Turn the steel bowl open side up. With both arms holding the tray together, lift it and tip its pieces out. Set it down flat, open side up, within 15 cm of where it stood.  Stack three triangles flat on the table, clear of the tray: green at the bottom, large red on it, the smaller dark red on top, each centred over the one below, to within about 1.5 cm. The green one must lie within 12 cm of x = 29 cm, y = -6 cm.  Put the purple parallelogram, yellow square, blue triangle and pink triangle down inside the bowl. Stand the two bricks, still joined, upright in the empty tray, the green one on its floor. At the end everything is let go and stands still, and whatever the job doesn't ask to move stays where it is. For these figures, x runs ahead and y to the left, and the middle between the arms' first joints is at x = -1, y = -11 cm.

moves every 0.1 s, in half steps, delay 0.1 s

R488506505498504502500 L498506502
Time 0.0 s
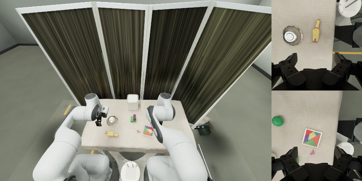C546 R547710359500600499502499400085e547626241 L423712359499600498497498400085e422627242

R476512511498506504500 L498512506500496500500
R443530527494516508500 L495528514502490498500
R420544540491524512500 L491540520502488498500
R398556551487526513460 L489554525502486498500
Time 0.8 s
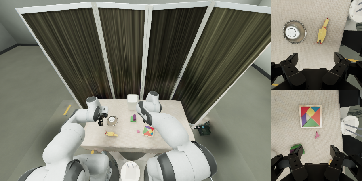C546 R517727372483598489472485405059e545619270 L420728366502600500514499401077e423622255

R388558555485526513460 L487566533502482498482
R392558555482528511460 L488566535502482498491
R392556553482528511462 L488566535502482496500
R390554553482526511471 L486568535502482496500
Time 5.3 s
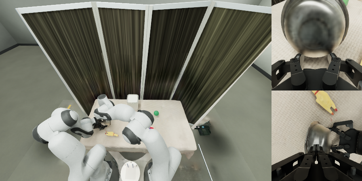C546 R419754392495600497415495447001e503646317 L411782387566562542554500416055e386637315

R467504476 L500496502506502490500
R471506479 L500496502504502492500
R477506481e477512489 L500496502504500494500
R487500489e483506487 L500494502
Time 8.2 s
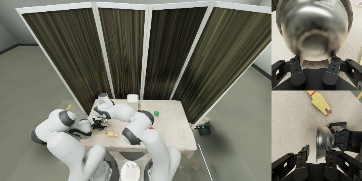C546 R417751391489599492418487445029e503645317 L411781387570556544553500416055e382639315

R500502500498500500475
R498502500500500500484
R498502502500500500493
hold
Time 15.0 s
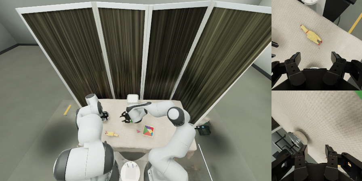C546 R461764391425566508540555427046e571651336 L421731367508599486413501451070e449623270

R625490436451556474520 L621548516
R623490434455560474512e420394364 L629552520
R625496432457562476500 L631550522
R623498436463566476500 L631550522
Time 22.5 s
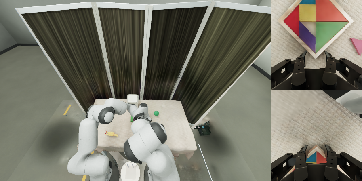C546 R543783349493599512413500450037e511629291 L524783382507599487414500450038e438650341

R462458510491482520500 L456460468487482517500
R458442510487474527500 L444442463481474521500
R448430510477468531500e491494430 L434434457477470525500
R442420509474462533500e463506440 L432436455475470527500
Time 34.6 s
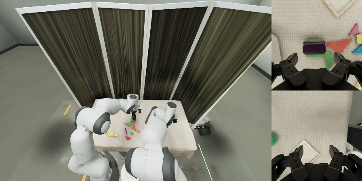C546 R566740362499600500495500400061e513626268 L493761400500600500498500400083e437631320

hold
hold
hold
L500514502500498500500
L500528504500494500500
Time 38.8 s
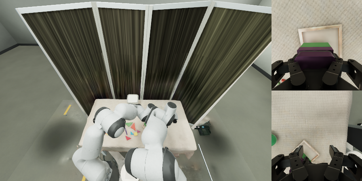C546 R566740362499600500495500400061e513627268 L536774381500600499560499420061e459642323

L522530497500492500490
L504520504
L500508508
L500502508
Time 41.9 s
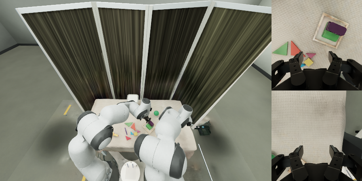C546 R593740356499600500495500400061e522622277 L516747376499600499592500460054e444625304

L374554468502442498471
L380568469502444500480
L384574469500444500488
L397576475500448498500
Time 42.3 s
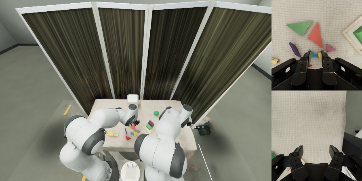C546 R593740356499600500495500400061e522622277 L489759369499600499600501504022e437622298

L407574478502452498500
L439554487502466500500
L465534490502482500500
L492508498500492500500
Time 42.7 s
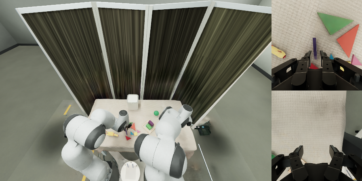C546 R593740356499600500495500400061e522622277 L472773365500600499594500533020e436623301

L496502500
hold
hold
hold
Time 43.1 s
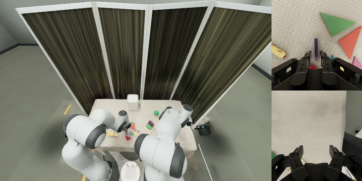C546 R593740356499600500495500400061e522622277 L471773365500600499593500535020e436623302

hold
L500504504
L498508506500502500500
L498522508
L498532506
L500536504
L500532502
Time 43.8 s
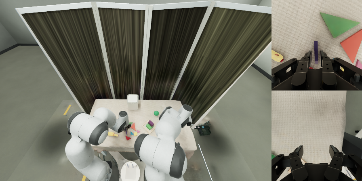C546 R593740356499600500495500400061e522622277 L471778366500600499594501535020e438625307

L500520502
L500512502
L500504502
hold
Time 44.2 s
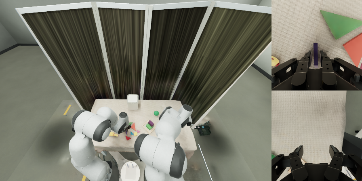C546 R593740356499600500495500400061e522622277 L471782366500600499594500535020e440627311

L498500500502500500480
L500500500502500500480
L500500500502500500483
L500500500500500500491
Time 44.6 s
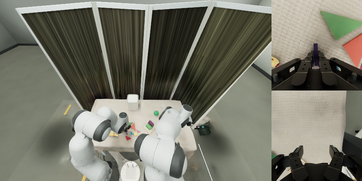C546 R593740356499600500495500400061e522622277 L471782366500600500594500535009e440627311

L500500500500500500491
L498500500500500500491
L498488500
L498476502
L486446509
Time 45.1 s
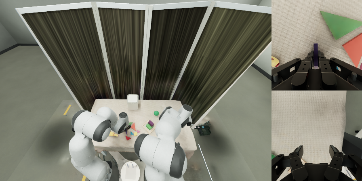C546 R593740356499600500495500400061e522622277 L471781366500600500594500535008e439626309

L473424515
L443412533
L424414546
L407428558
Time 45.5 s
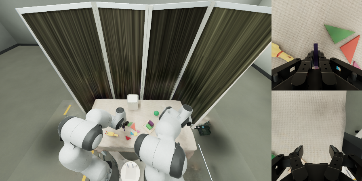C546 R593740356499600500495500400061e522622277 L463766371500600500594500535008e431621298

L405436562
L401450565
L397458567
L393474571
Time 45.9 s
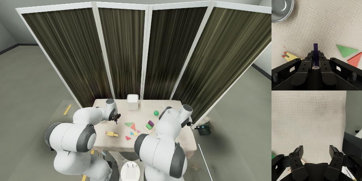C546 R593740356499600500495500400061e522622277 L442753385500600500594500535008e425620294

L391488573
L399514571
L407530566
L426554555
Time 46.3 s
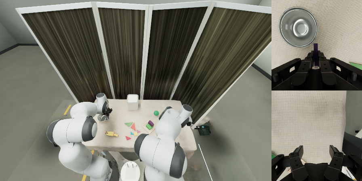C546 R593740356499600500495500400061e522622277 L418753399499600500594501535008e423622303

L440568549
L463586532
L475592525
L491578514
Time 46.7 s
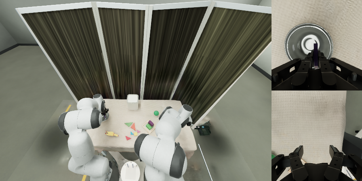C546 R593740356499600500495500400061e522622277 L406768407499600499594501535008e423630320

L498560510
L502530506
L502516504
L502504504500500498514
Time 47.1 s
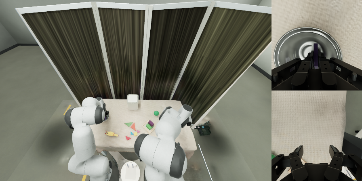C546 R593740356499600500495500400061e522622277 L405779409499600499594501535008e424636329

L504500502500500498507
L504500502500500498506
hold
hold
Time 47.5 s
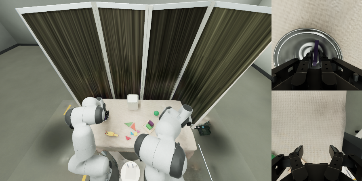C546 R593740356499600500495500400061e522622277 L405780409500600499594501535015e424636329

hold
hold
hold
hold
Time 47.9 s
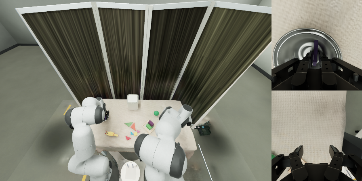C546 R593740356499600500495500400061e522622277 L405780409500600499594500535015e423636329

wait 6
L494498498
L490496496
L482486493
L480478491
L491456486500504500500
L507442486500508502500
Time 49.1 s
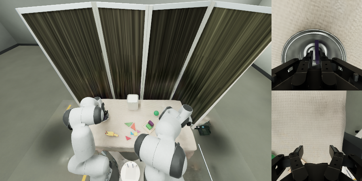C546 R593740356499600500495500400061e522622277 L402777408501600499594499534015e422634326

L539438474500520502500
L558446463500532502500
L586466448500544500513
L601474441500552500513
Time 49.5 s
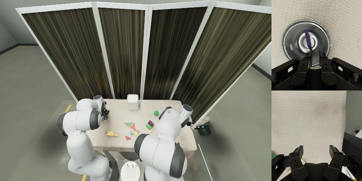C546 R593740356499600500495500400061e522622277 L411765403500600500599500515016e423627315

L613488435500556500529
L613496435502556502521
L611508437502554500519
L611510437502552500512
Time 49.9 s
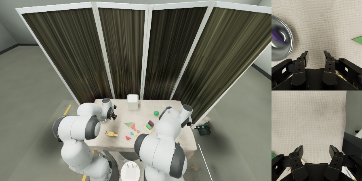C546 R593740356499600500495500400061e522622277 L436763390500600499596500473039e427623305

L611514439500552500500
L611516437500554500500
L611520439502554500500
L609522441502552500500
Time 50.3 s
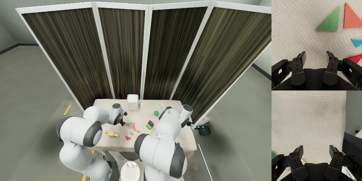C546 R593740356499600500495500400061e522622277 L457766378500600498580499440047e431622301

L609526439502554500500
L609528443500554500500
L600526447500552500500
L590524454500550500500
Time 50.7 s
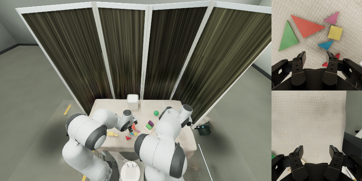C546 R593740356499600500495500400061e522622277 L484772363500600499545499410047e438623302

L559516471502532500500
L535512484502516500500
L510504498502506500500
hold
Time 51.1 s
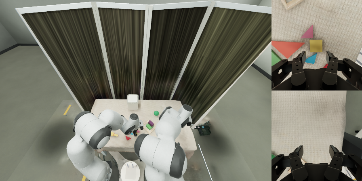C546 R593740356499600500495500400061e522622277 L495775357500600499525499403047e443625305

hold
hold
L498510498
L500522498
L500536500
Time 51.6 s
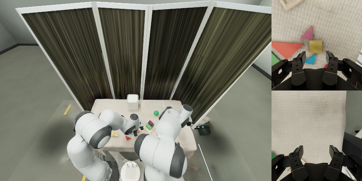C546 R593740356499600500495500400061e522622277 L495776357500600499524499403047e443626306

L502540502
L502528504
L502516502
L500504502
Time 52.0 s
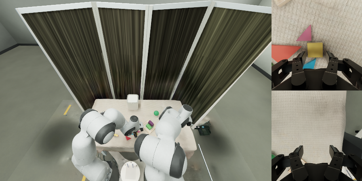C546 R593740356499600500495500400061e522622277 L495782357500600499524499403047e447629311

hold
L498500502500498500460
L500500500500498500460
L500500500500500500460
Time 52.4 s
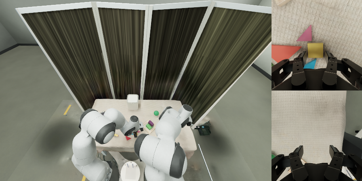C546 R593740356499600500495500400061e522622277 L496783357500600499525499403044e447629311

L500500500500500500465
L500500500500500500468
L500500500500500500468
L498490500500500500468
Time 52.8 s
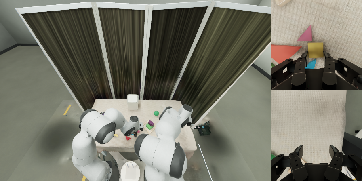C546 R593740356499600500495500400061e522622277 L496783357500600500525500403032e446629311

L498480502
L478462509
L463450516
L427444533
L410444544
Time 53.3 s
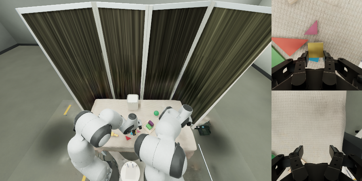C546 R593740356499600500495500400061e522622277 L490775360500600500525500403032e441625305

L392450553
L386452555
L387458557
L385462557
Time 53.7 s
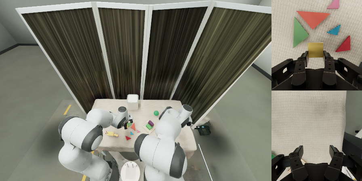C546 R593740356499600500495500400061e522622277 L470766370500600500525500403032e433621298

L385468559
L385472559
L385478561
L385484561
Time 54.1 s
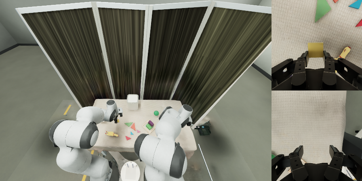C546 R593740356499600500495500400061e522622277 L442758385500600500525500403032e426621298

L383498563
L383506563
L395524557
L406538552
